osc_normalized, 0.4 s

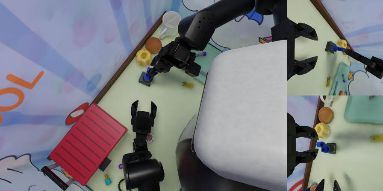R 340 -173 123, 37 9 -93, -25 97 -1, 33. L 273 -28 79, 40 -71 -57, -87 -49 0, 60. Camera 200 85 871, 12 -17 -98, -82 -58 0

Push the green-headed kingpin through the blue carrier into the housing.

[-0.302, -0.127, 0.005, 0.024, -0.387, -0.231, 0.26, 0.000, 0.000, 0.000, 0.000, 0.000, 0.000, -0.30]
